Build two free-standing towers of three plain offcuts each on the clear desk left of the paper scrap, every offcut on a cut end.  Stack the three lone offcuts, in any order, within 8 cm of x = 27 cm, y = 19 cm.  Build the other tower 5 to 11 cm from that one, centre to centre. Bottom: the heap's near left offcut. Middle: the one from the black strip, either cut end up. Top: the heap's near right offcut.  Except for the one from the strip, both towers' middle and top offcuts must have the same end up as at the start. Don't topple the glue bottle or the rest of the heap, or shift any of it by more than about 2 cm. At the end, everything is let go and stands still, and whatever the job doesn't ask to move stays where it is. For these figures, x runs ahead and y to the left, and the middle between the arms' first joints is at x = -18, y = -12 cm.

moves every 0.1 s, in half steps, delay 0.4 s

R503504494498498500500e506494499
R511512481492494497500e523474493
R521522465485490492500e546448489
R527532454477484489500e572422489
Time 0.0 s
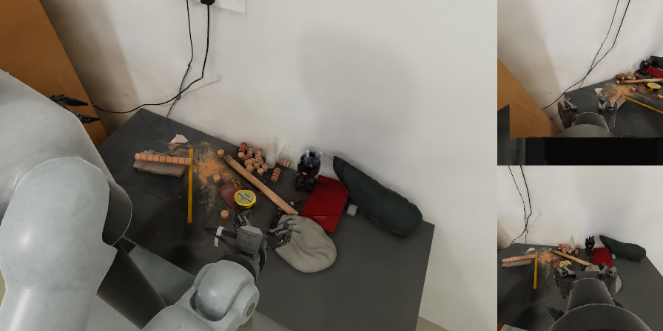C552 R513672346527558577595500468090e443603215 L377673440561560552565501424089e296629321

R534538448473476488500e598406494
R535540455472468488500e620396508
R531542470473462488500e640396527
R519544495477456491500e653406547
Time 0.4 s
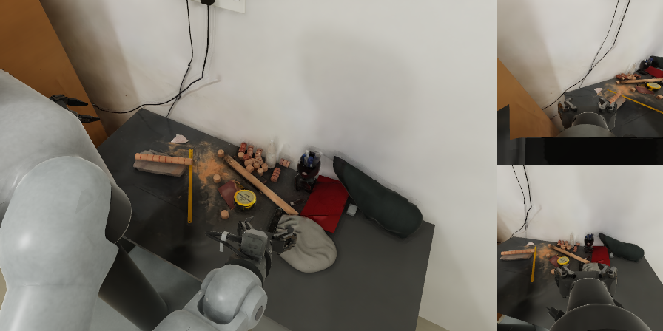C552 R517676340525563574596492474090e451595214 L377673440561560552565501424089e296629321

R502552516480452497500e660428568
R479558543486450502500e659454586
R454564564491450507500e653484600
R426572576498452514500e638514606
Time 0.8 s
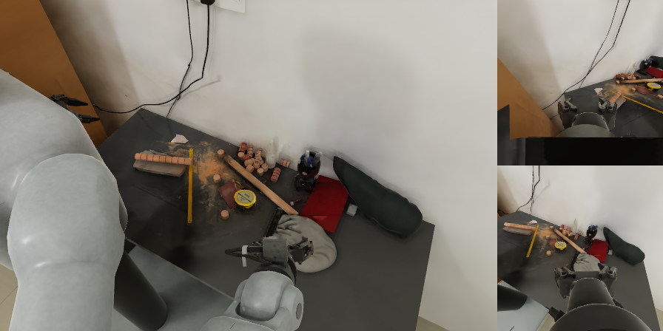C552 R524682334514573567598481501090e476578219 L377673440561560552565501424089e296629321

R403574581503456519500e620542605
R387574576507462523500e597564597
R380566571510470526500e572578584
R386558560510478526500e550582568
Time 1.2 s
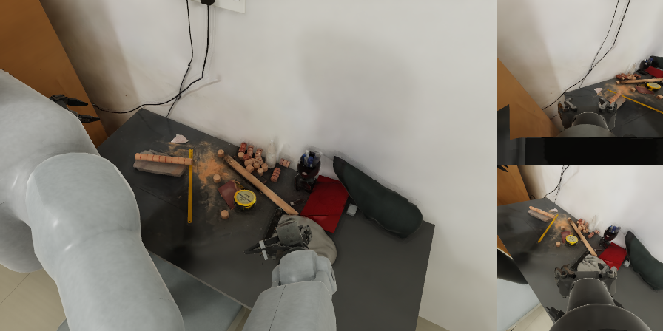C552 R518693347489576564592484535090e503572235 L377673440561560552565501424089e296629321

R400544548509484524500e533574551
R424530535508490517500e519558535
R453518519504494511500e507538519
R479510505e503516507
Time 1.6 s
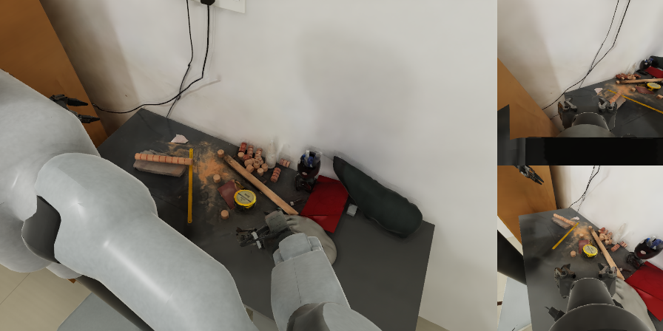C552 R497705361464567564584495553090e519583251 L377673440561560552565501424089e296629321

R494504499
hold
hold
hold
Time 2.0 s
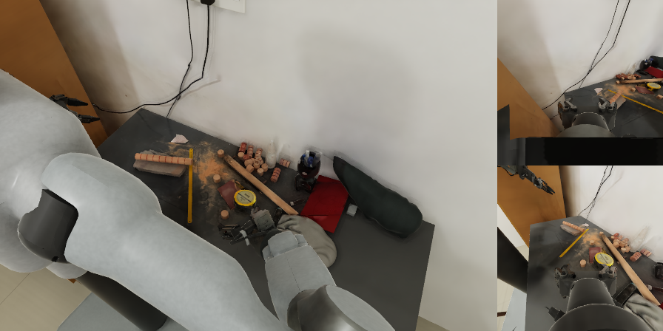C552 R487709366455562565582500558090e523592257 L377673440561560552565501424089e296629321

R498508500500500500460
R498512502500500500460
R495514503498500500460
R495512503500500500475
R497512504500500500487
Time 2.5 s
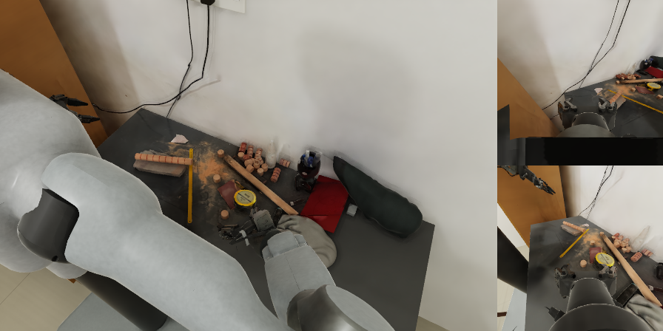C552 R487709367455561565582499557079e523593258 L377673440561560552565501424089e296629321

R498514502500500500495
R498514502
R496514501
R495514503
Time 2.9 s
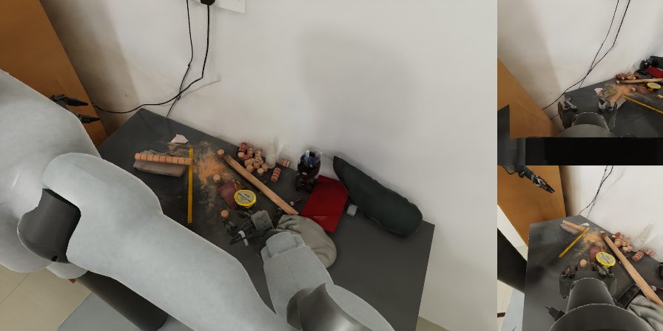C552 R486711367455562565582500557037e523595259 L377673440561560552565501424089e296629321

R495514503
R495514503
R497512504
R495510503
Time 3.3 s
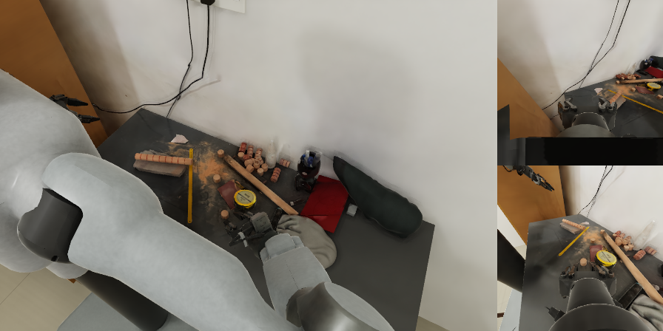C552 R486714368455561565582499557036e524597260 L377673440561560552565501424089e296629321

R495510505
R493512505
R495512507
R493512505
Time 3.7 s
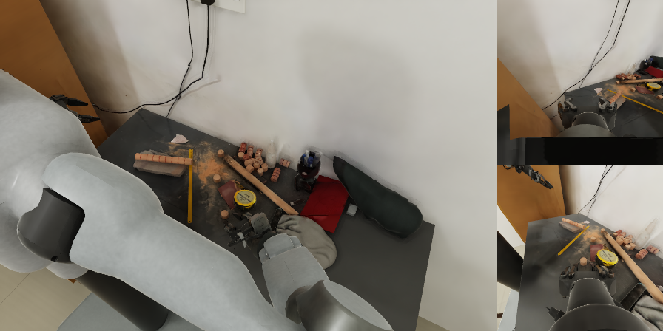C552 R485716369455561565582499557036e524599261 L377673440561560552565501424089e296629321

R493510507
R493510507
R493510507
R495508505
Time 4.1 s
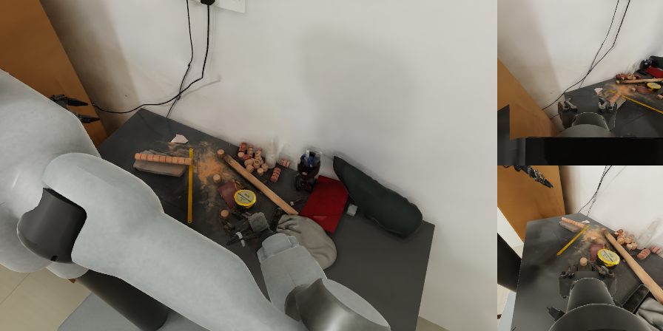C552 R484718370455561565582499557036e524601262 L377673440561560552565501424089e296629321

R495508505
R495508505
R495508505
R495508503
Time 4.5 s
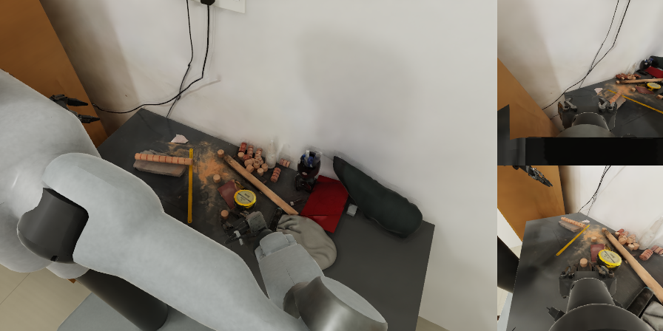C552 R483719372455561565582499557036e524603264 L377673440561560552565501424089e296629321

R495508503
R495508505
R495508505
R495508505
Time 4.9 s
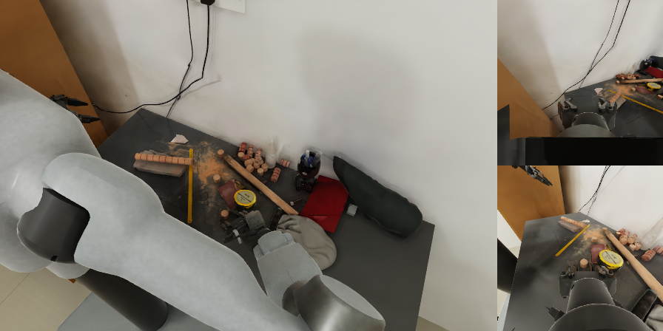C552 R482720373455561565582499557036e524604265 L377673440561560552565501424089e296629321

R497510504
R500500500
R500500500500500500500
R500498500
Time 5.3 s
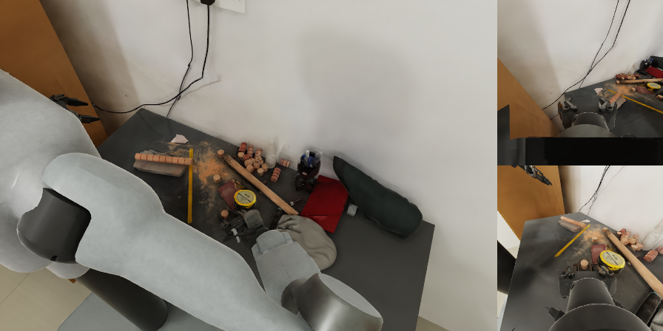C552 R481721375455561565582499558036e524605265 L377673440561560552565501424089e296629321

hold
R500498500
R500494500496500499500
R500494500496500499481
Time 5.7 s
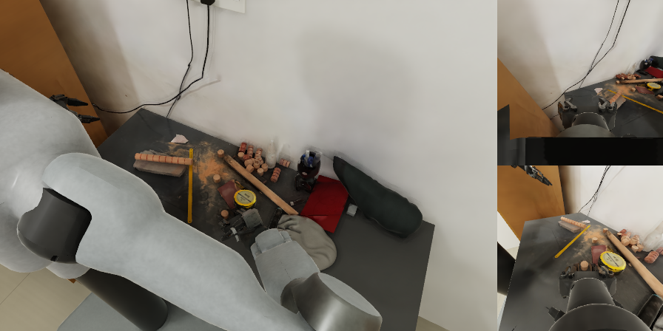C552 R481721375455561565582499558036e524605266 L377673440561560552565501424089e296629321

R502494502500500500481
R502498502500500500487
R502498502500500500494
R502498502500500500494
R504498503500502500494
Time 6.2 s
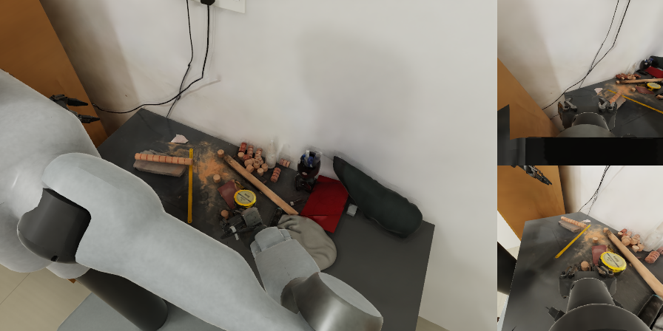C552 R480721375455562564582500558023e524605265 L377673440561560552565501424089e296629321

R502498502500502500504
R500500500
hold
hold
R500476502
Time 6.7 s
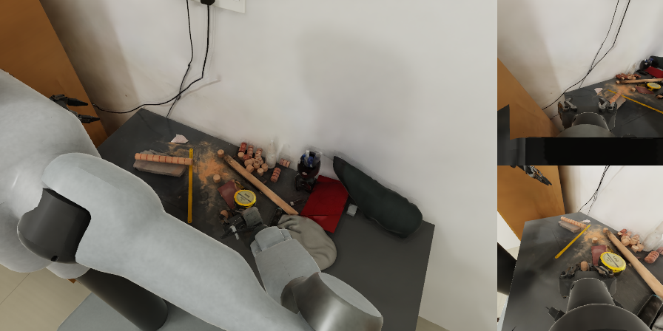C552 R481720375455562564582500557023e524604265 L377673440561560552565501424089e296629321

R498454502
R486446526
R473452546
R448454579
R431456599
R416454613
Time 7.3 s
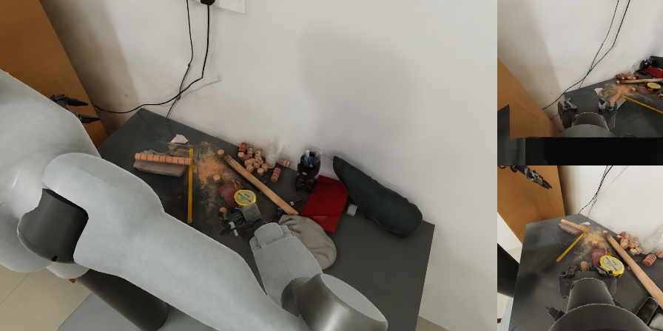C552 R480714376455563564582501557023e525603265 L377673440561560552565501424089e296629321

R414456615
R410462618506496503500
R410468618
R412480618
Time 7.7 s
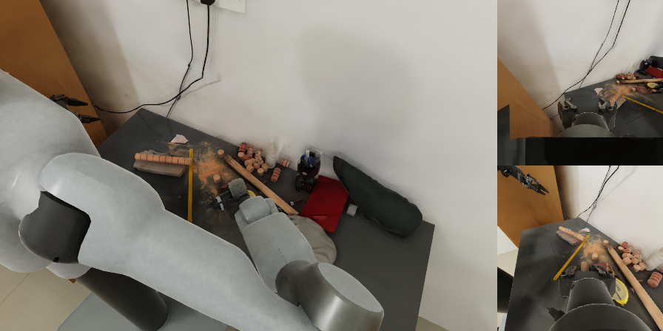C552 R469707393456564564583501556023e525609272 L377673440561560552565501424089e296629321

R411488620
R410498618
R410504618
R410510616
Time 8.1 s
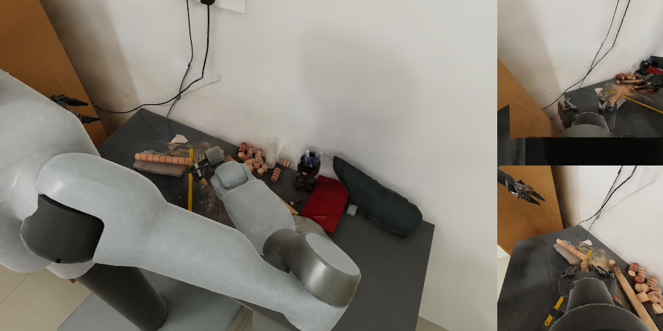C552 R454703415456563564582500557023e524622290 L377673440561560552565501424089e296629321

R410512616
R412516612
R415518609e436518620
R428532588e438510602
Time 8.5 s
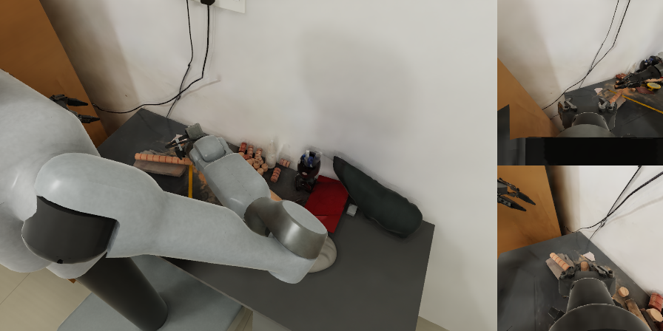C552 R438705438455562564582500557023e517634313 L377673440561560552565501424089e296629321

R441542572
R458548548
R466544535
R481526517
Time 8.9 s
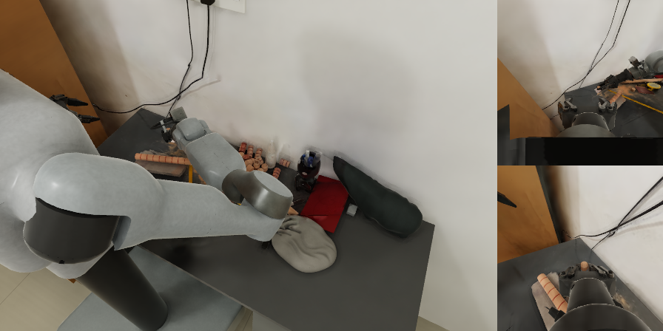C552 R423709459455561565582500557023e505640333 L377673440561560552565501424089e296629321

R489512504
R496502499
hold
hold
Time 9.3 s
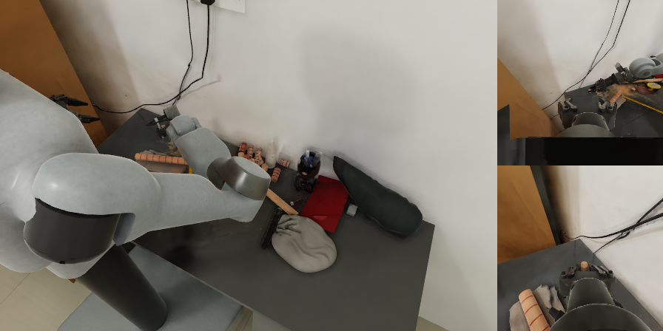C552 R417717466455561565582500557023e497642342 L377673440561560552565501424089e296629321

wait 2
R498506500
R498510500
R500514500
R500512500
R500508500
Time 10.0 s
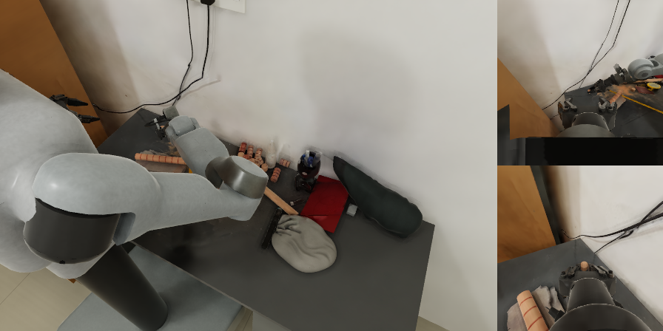C552 R417718467454561565582500558023e496642343 L377673440561560552565501424089e296629321

R500508500
R500508500
R500508500
R500508500
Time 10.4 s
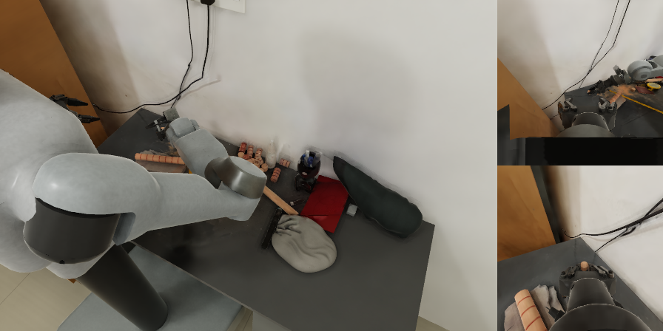C552 R417720467454561565582500558023e495643343 L377673440561560552565501424089e296629321

R500508498
R500500500
hold
hold
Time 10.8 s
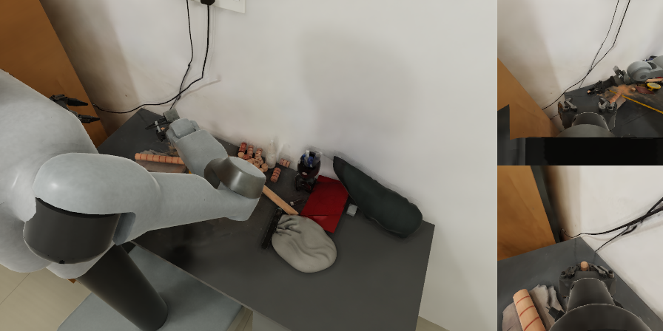C552 R417720467454561565582500558023e495643343 L377673440561560552565501424089e296629321

hold
hold
R500500500500500500514
R500500500500500500513
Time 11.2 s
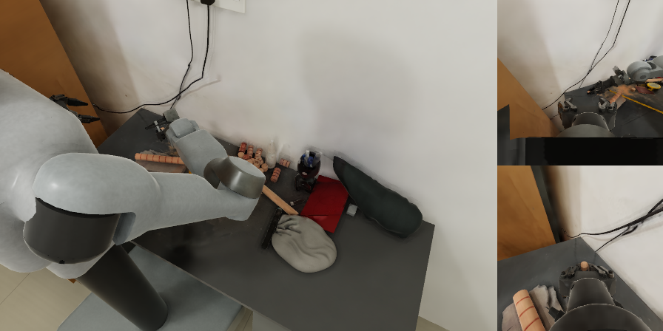C552 R417720467454561565582500558023e495643343 L377673440561560552565501424089e296629321

R500500500502500500510
hold
hold
hold
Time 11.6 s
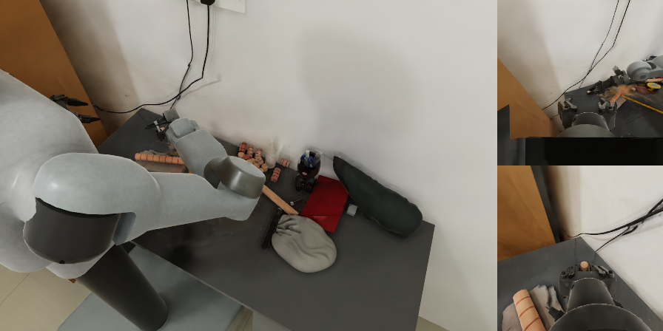C552 R417720467454561564582500558033e495643343 L377673440561560552565501424089e296629321

hold
R510482487
R520464475
R536454465
R544450460
R563458443
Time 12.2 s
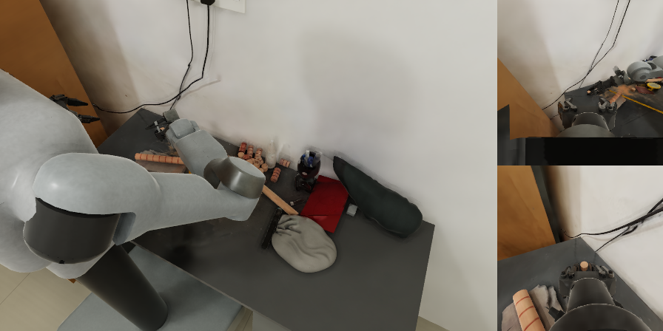C552 R417719466454561565581500558035e497642342 L377673440561560552565501424089e296629321

R577464429
R594472415
R601474408
R603480404
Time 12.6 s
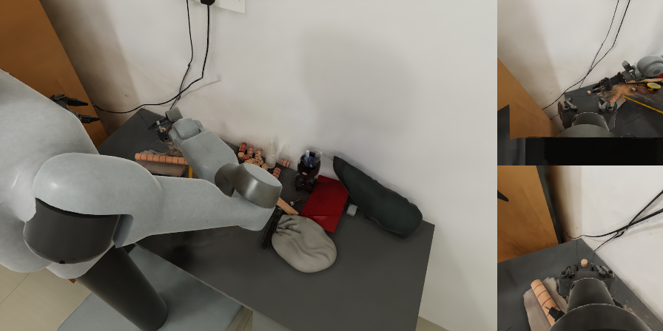C552 R424710457454560565581500558035e506639332 L377673440561560552565501424089e296629321

R606486403e556440395
R606496401496502497500e546438396
R608504401
R606506403
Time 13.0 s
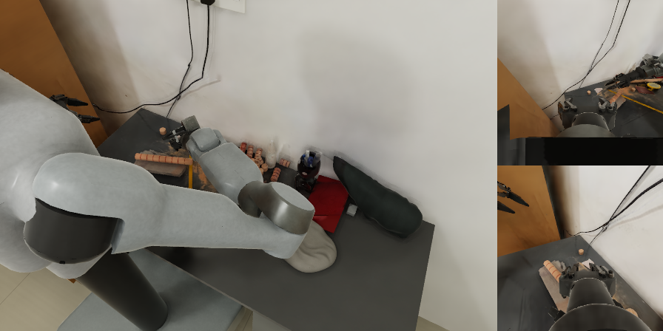C552 R441705439453560565581500558035e519631314 L377673440561560552565501424089e296629321

R604514398
R597522405
R592528413
R566536439
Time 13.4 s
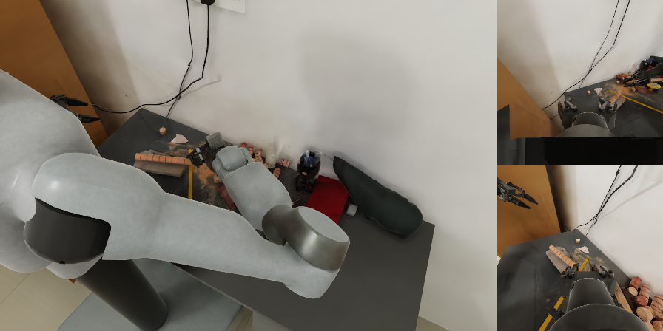C552 R460704420453560565581500559035e526620294 L377673440561560552565501424089e296629321

R546542460
R511538494
R494540513
R485520516
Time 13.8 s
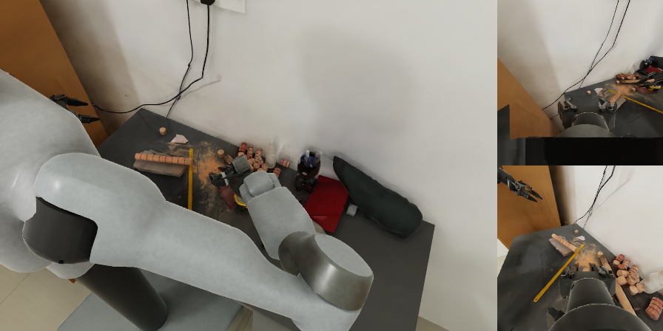C552 R476708403454561565582500558035e527612281 L377673440561560552565501424089e296629321

R491508507
hold
hold
hold
